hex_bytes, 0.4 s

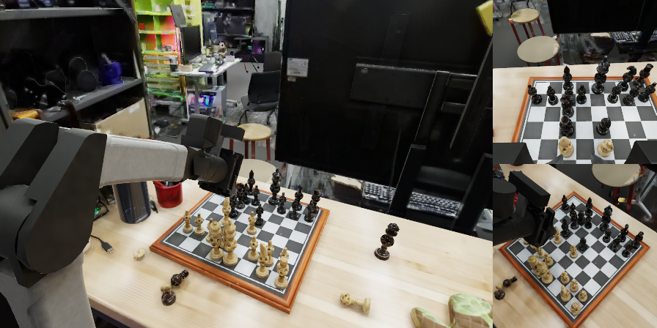R -36 409 597, 35 55 76, 90 1 -43, 32. Camera 566, 1 49 87, 100 -3 0

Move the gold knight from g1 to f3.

77EBA657C71566F8C791B
